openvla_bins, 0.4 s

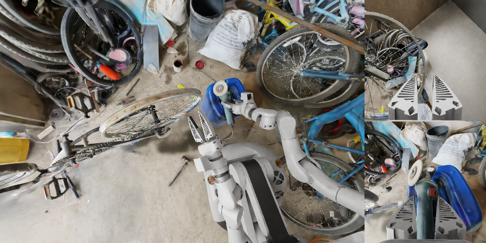R 312 -134 975, -28 -36 89, 96 -18 23, 74. L 57 -19 597, -39 -91 13, 59 -35 -72, 53. Camera 1416, 0 -19 -98

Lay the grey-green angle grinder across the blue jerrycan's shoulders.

127 129 135 128 128 128 159 128 128 128 128 128 128 116
